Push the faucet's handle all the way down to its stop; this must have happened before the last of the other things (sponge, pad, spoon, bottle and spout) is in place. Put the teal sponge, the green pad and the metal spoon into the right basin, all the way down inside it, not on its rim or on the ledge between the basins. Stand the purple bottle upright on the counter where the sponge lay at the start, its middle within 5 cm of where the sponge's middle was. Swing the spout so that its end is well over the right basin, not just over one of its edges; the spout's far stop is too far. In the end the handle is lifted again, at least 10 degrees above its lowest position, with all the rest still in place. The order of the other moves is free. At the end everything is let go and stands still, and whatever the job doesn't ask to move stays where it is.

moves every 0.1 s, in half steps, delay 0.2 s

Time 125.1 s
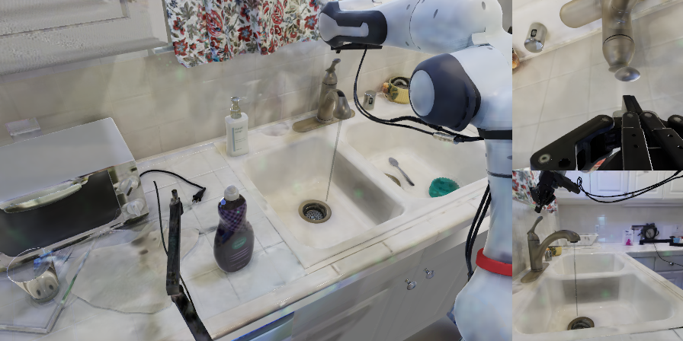C540 R565615530499582558400500497000e586565374

hold
hold
hold
hold
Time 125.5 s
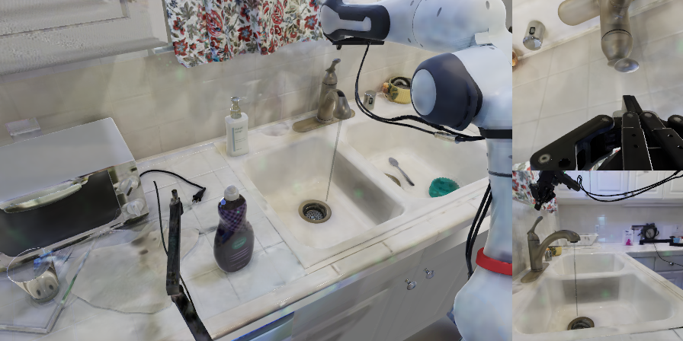C540 R565614530498582558400499497000e587565374

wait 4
R501518498
R501536498
R499550496
R499554491
R498550487
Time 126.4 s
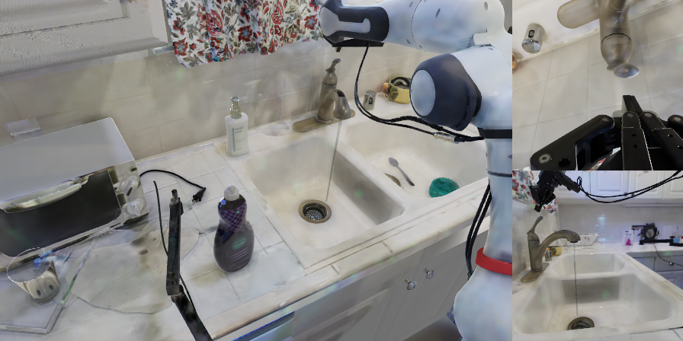C540 R565618530498583556400500497000e587565375

R498542480
R499538474
R498536470
R499532466
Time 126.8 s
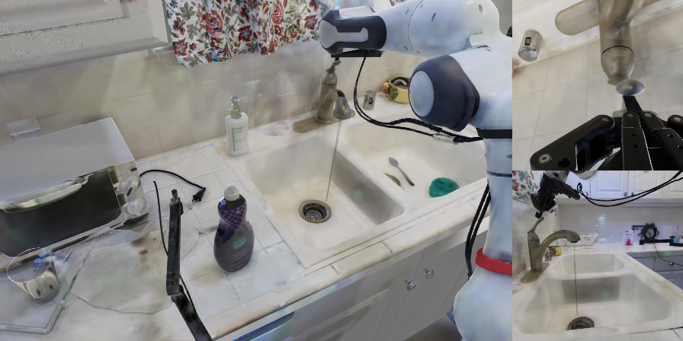C540 R565624530497582557400499497000e587566375

R499520468
R501518468
R500522464
R501528462
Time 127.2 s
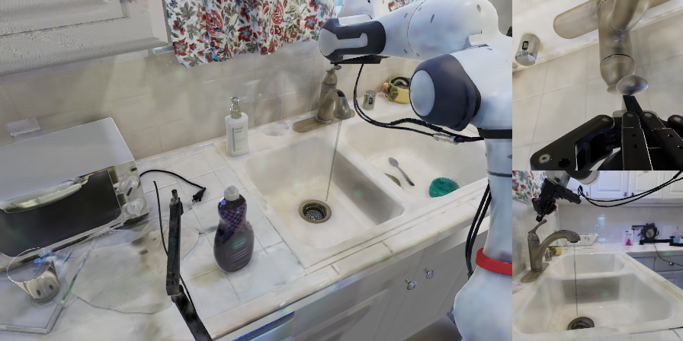C540 R565626529497581558400499496000e587565374

R501532460
R500534458494504498500
R501534460494504498500
R501534460492504497500
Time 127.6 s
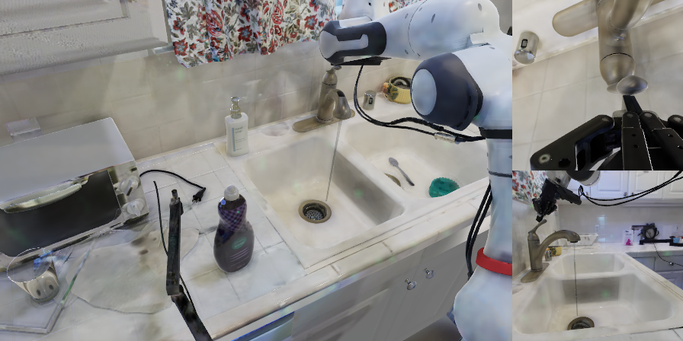C540 R565626529496580560400499496000e587565374

R501534460492504497500
R501534460492504497500
R501534460492504497500
R501534460492504497500
R501534460492504497500
R501534460492504497500
R492496451492504497500
R485458442492504497500
R467464418492504497500
R458478404494504498500
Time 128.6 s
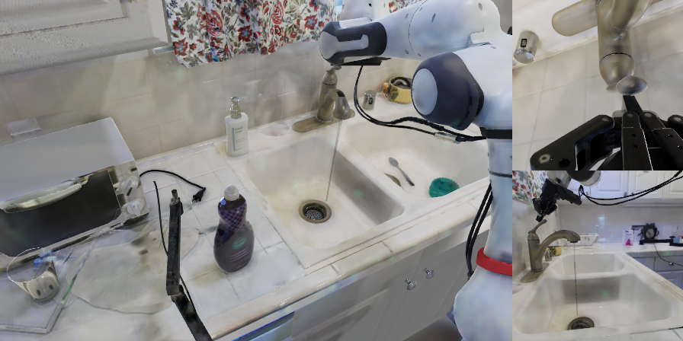C540 R564626528496580559400498496000e587563372

R455502393497504497500
R471514407497504497500
R476530413499504496500
R478540418
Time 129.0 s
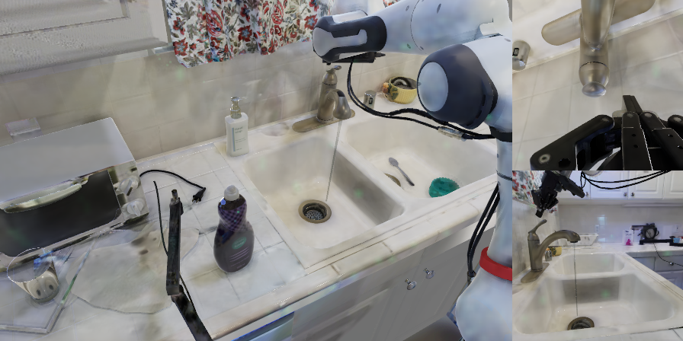C540 R555623518496582557400498495000e585558366

R473550416503506497500
R477540426
R482550432
R489558437
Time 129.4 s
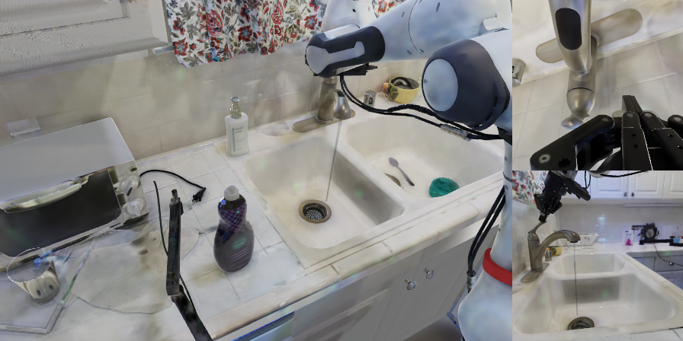C540 R550630509498583556400500496000e584555362

R494570439
R513568441
R530558440
R555532447
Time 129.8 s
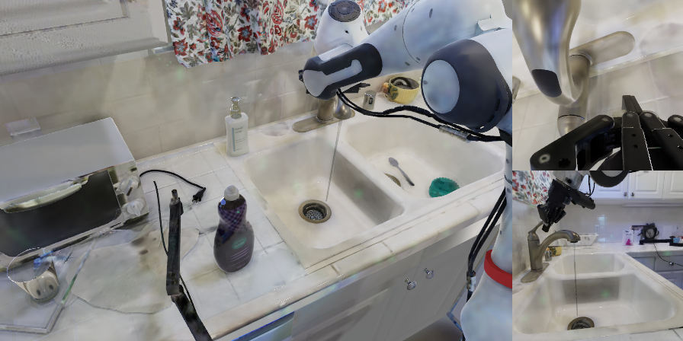C540 R547640503498583556400500497000e583554360

R571512451
R580496454
R583490457
R585492462
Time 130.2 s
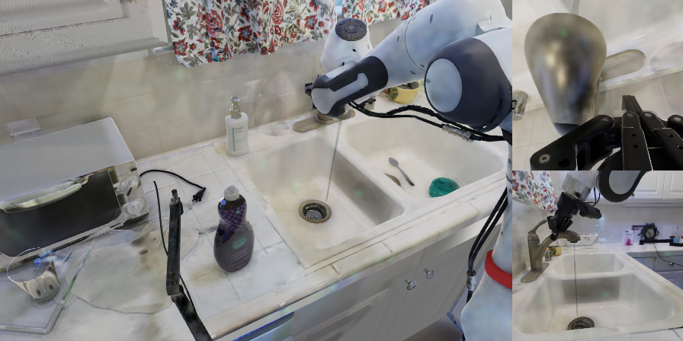C540 R555645500499582557400500499000e584552359

R586496467
R584502473
R582504478
R580502484
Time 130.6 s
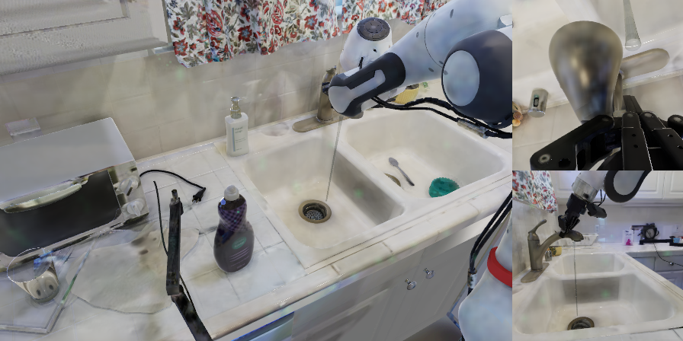C540 R569644499500582557400501499000e589550357

R578500489
R575498497
R575496503
R572496513
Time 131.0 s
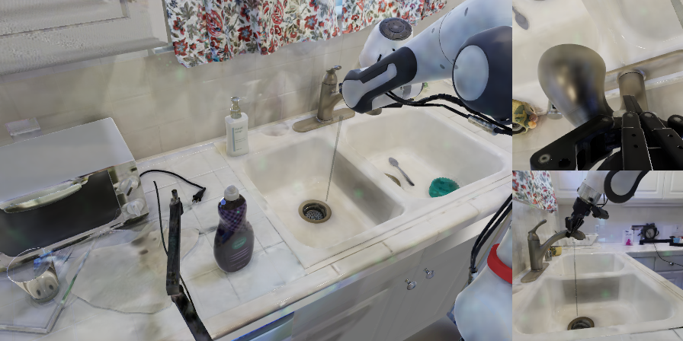C540 R579644500499583557400500499000e592550357

R570496523
R566496536
R564498546
R544500539
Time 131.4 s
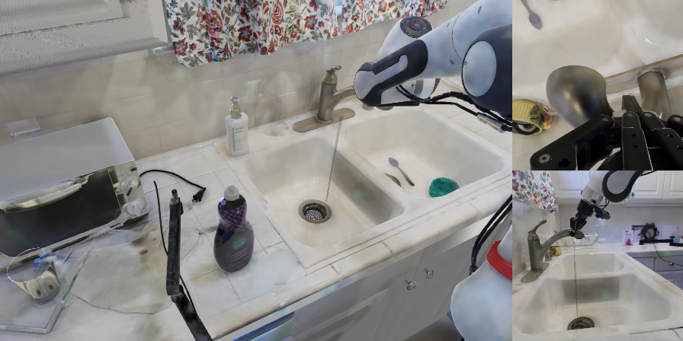C540 R590644502499583556400500498000e596550358

R538500541
R533502539
R531502539
R523502530
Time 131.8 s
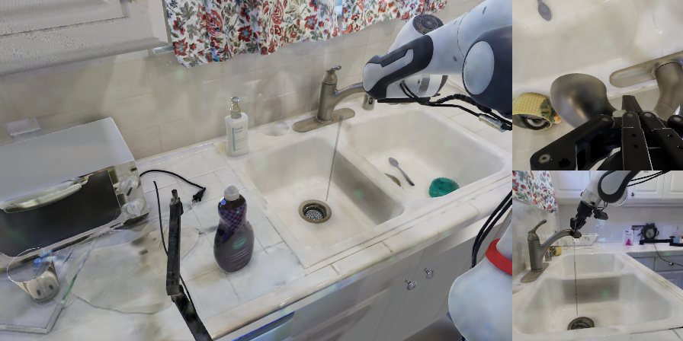C540 R597644508499582557400500498000e598552362

R520502526
R517500525
R515500524
R515498522
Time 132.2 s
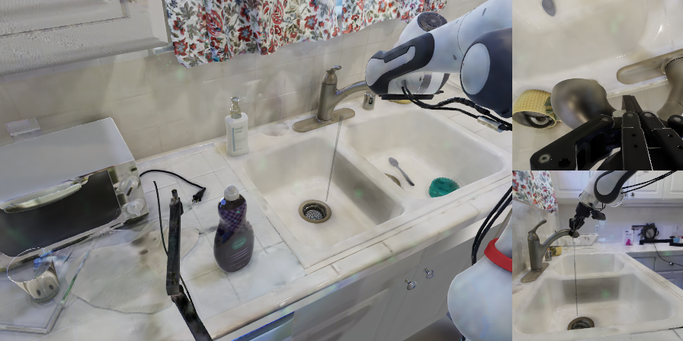C540 R600644511499582557400500498000e599554364

R515500522
R515500522
R515500522
R511498517
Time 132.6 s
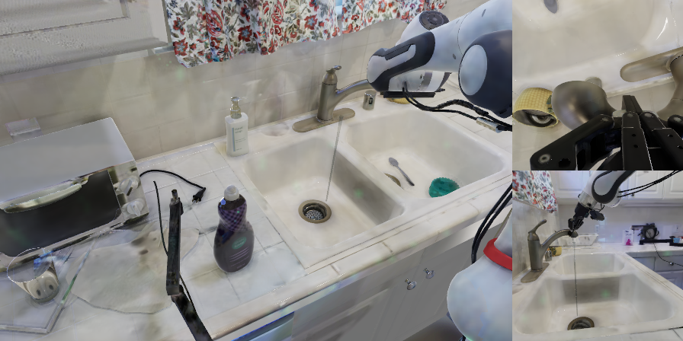C540 R602644514499582557400500498000e600556366

R506498513
R504498508
R502498505
R501498504
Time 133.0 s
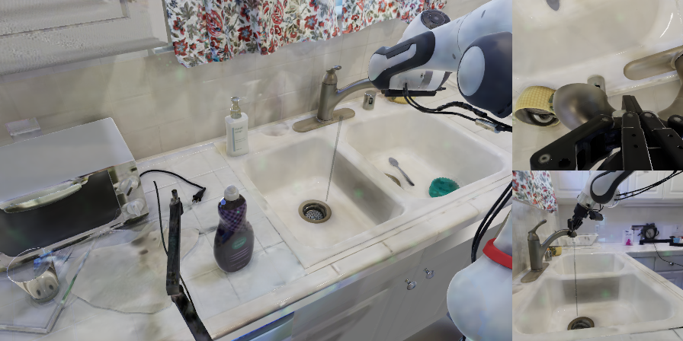C540 R603644515499582557400500498000e601557367

R501498504
R501498504
hold
hold
hold
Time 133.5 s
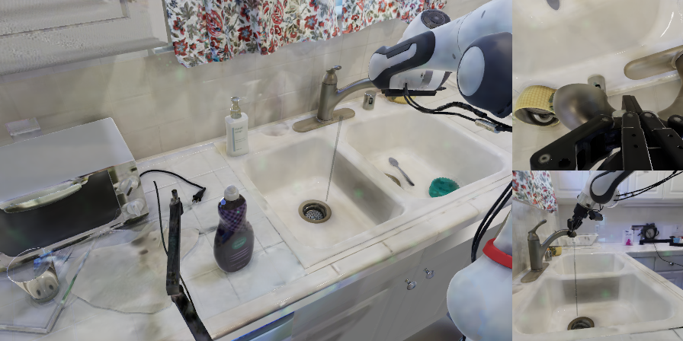C540 R603644516499582557400500498000e601557368

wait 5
R473496486
R446492472
R422486462
R407482458
R408480455
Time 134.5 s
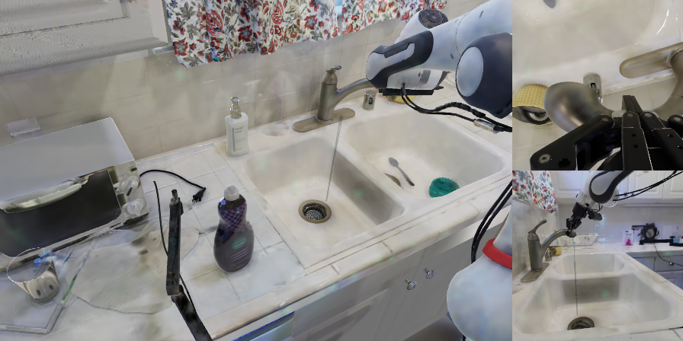C540 R597643516497582558400499497000e599557367

R412482456
R418484462
R420486469
R423486477497504497500
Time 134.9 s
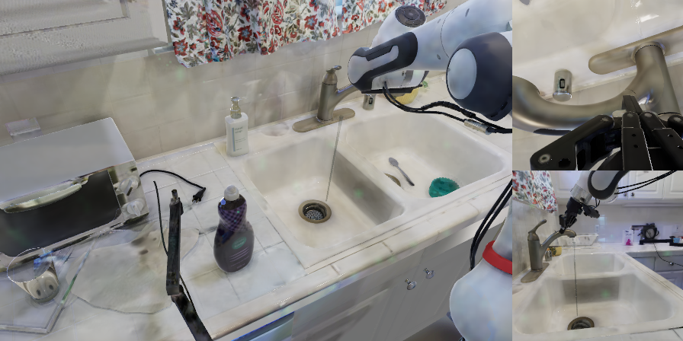C540 R581640514496581558400498496000e594556365

R429484492497504497500
R435480509497506497500
R460478530499506496500
R483480549499506496500
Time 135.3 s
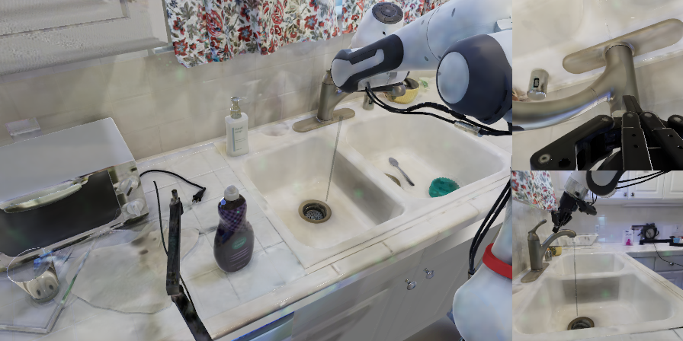C540 R566637513495582557400497495000e590556365

R500484553499506496500
R510486550499506496500
R508484543499504496500
R506482536
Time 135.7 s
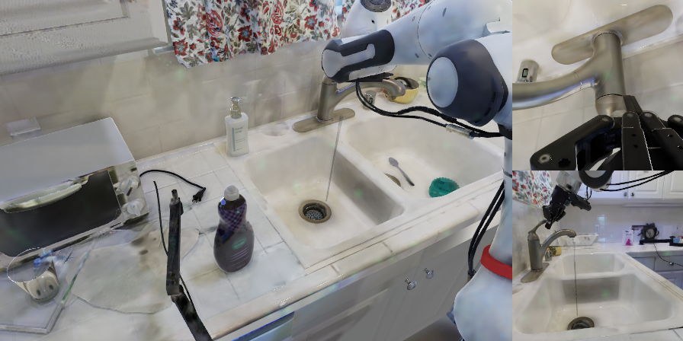C540 R564634518496582557400498496000e588558367

R505478534
R505474534
R505472534
R505470534
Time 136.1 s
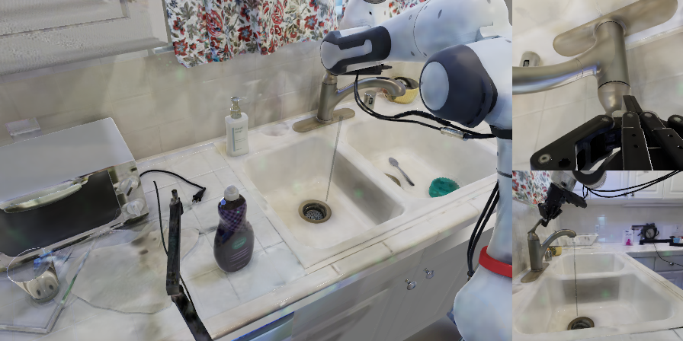C540 R565630523497582557400499497000e588561371

R503478527
R502486518
R500494513
R499498508
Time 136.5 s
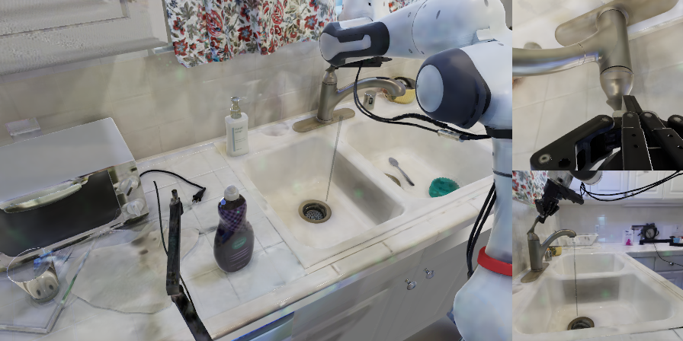C540 R565627526498582557400499497000e587563372

R501500504
hold
hold
hold
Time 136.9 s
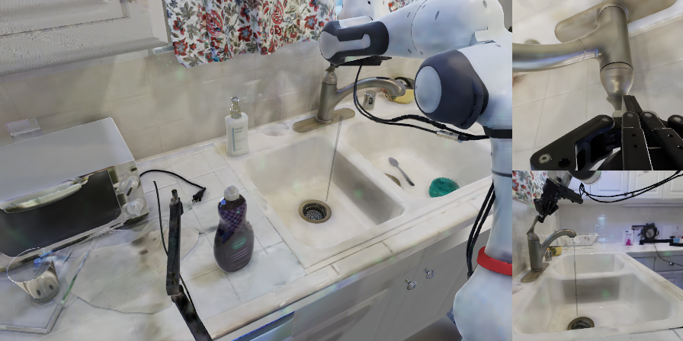C540 R565627527498582557400499497000e587563373

R502494471500502500514
R502488441
R503486418
R504482399500502500513
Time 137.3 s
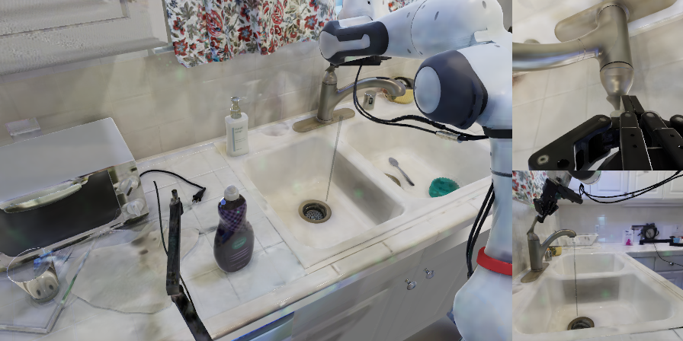C540 R565627526498582557400499497012e588562372

R505480389500502500511
R509480384501502498529
R512482383501502498521
R513484386503504499540
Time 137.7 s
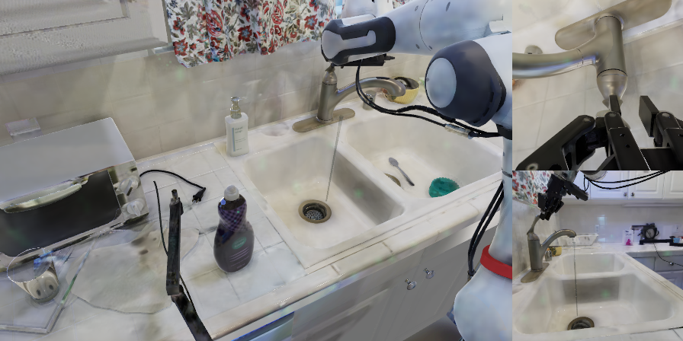C540 R564624517497582557400499496026e589556365

R512488394503504499531
R513492405503504499522
R512498424503504499514
R513502434502504501525
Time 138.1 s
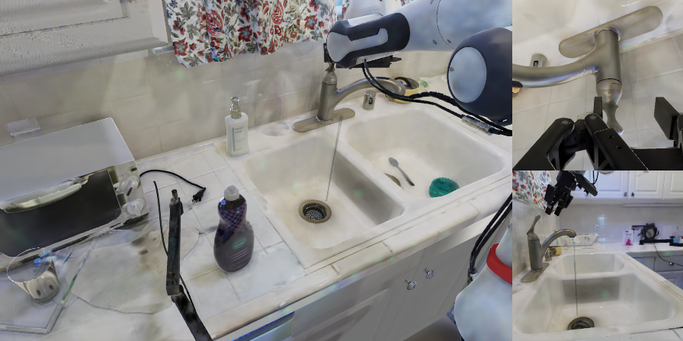C540 R564620507497582557400499496063e590550356

R513502441502504501521
R511502446502504501517
R510502448503504499508
R507500450
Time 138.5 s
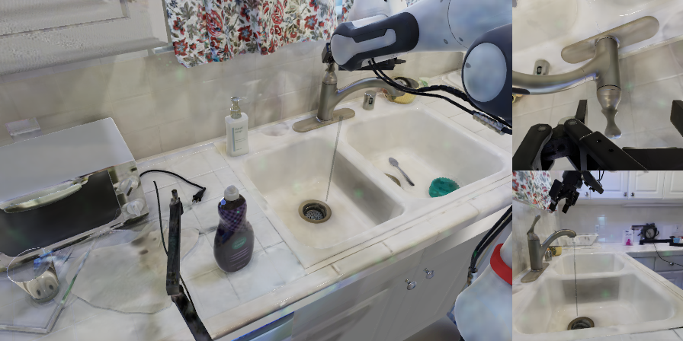C540 R565619502497582557400499496088e591547351

R507500450
R507500450
R509502457
R510504461
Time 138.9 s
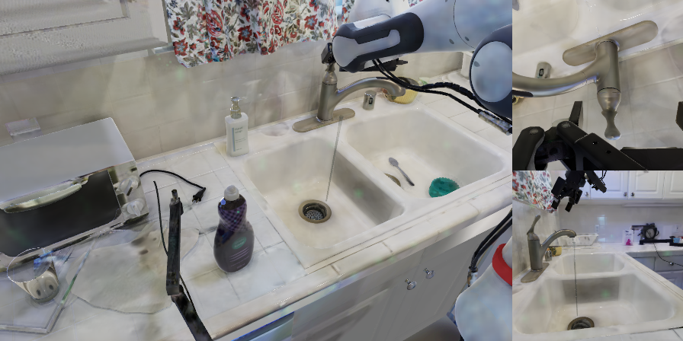C540 R565619499498582557400500497088e592545349

R509506467
R508508471
R507508473
R507508473
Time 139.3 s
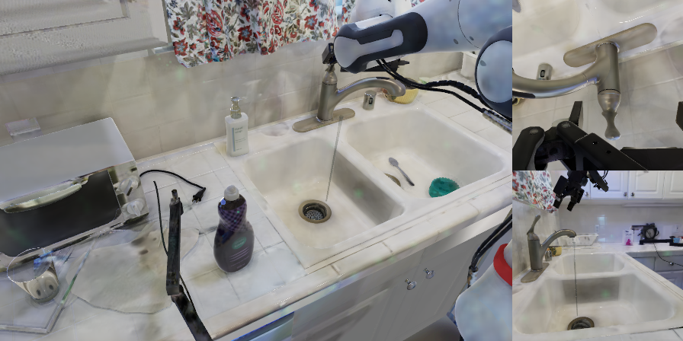C540 R565618497498582556400500497088e592544347

R506510472
R505512474
R504514482
R503512491
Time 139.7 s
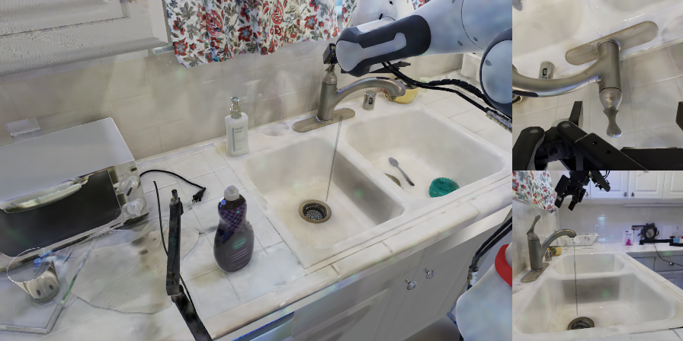C540 R566618495498581558400500498088e593544345

R501508498
R499504504
R498500506
R498498506
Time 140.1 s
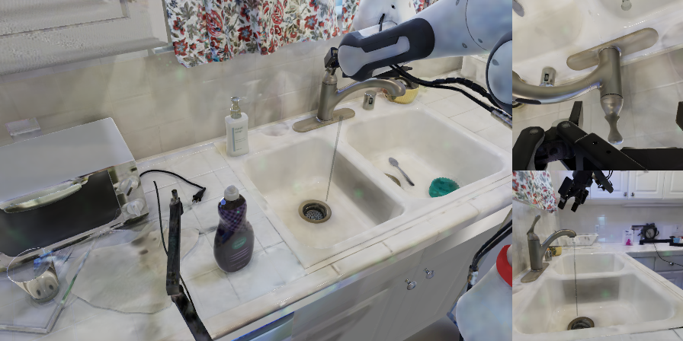C540 R566619493498582558400500498088e593543344

R500498506
R500498506
R500498506
R500498506
R500498506
R500500506
R500500506
R498502506
R499502504
R499504504
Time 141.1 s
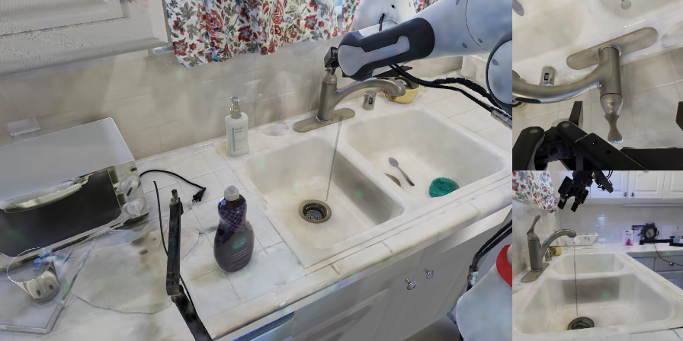C540 R566619493498582558400500498088e593543344

hold
hold
hold
hold
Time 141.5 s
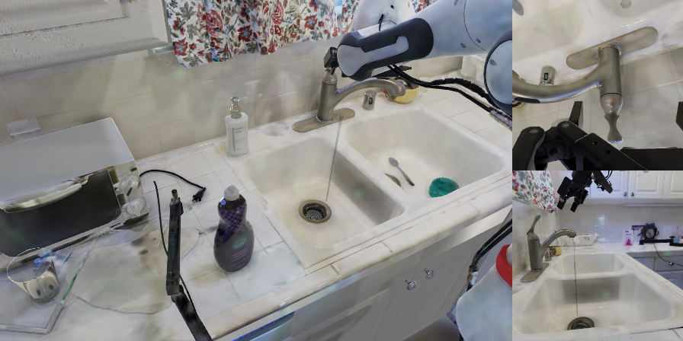C540 R566619494499582558400500498088e593543344

hold
hold
hold
hold
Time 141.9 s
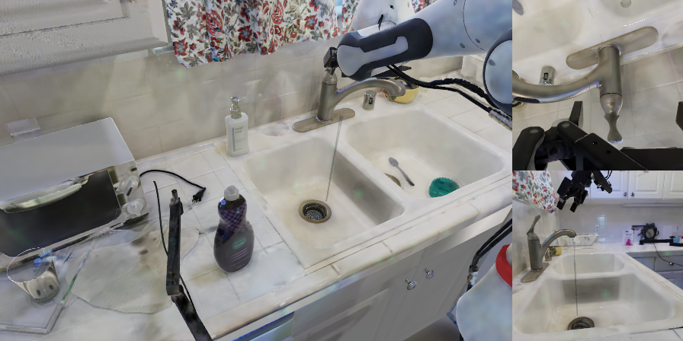C540 R566619494499582558400500498088e593543344

hold
hold
hold
hold
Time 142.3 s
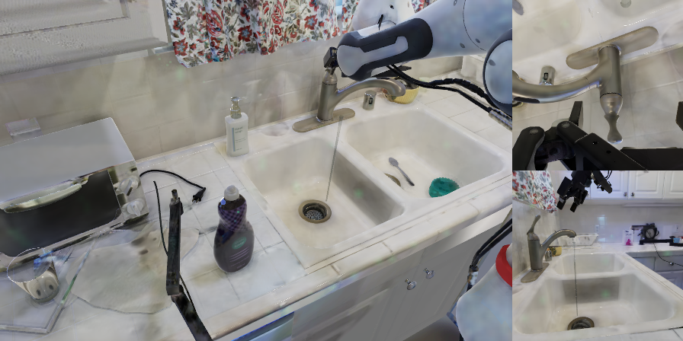C540 R566619494499582558400500498088e593543344

hold
hold
hold
hold
